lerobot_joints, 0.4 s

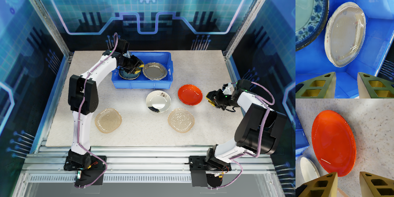R joints -24 91 51 -31 -38 17, 329 -341 74, 48 46 -74, -39 -65 -66, 28. L joints -19 129 112 -37 28 -59, 507 43 128, 33 -61 -72, 37 -62 69, 27. Camera -113 0 846, 50 0 -87, 0 -100 0
{"right_j1.pos": -24.3, "right_j2.pos": 90.8, "right_j3.pos": 50.8, "right_j4.pos": -31.5, "right_j5.pos": -37.9, "right_j6.pos": 16.8, "right_grip.pos": 29, "left_j1.pos": -19.2, "left_j2.pos": 129.2, "left_j3.pos": 112.3, "left_j4.pos": -37.1, "left_j5.pos": 28.4, "left_j6.pos": -59.3, "left_grip.pos": 29}

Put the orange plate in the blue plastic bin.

{"right_j1.pos": -21.4, "right_j2.pos": 105.0, "right_j3.pos": 57.2, "right_j4.pos": -31.8, "right_j5.pos": -38.1, "right_j6.pos": 16.4, "right_grip.pos": 29, "left_j1.pos": -25.8, "left_j2.pos": 110.4, "left_j3.pos": 89.3, "left_j4.pos": -26.7, "left_j5.pos": 27.1, "left_j6.pos": -59.4, "left_grip.pos": 29}
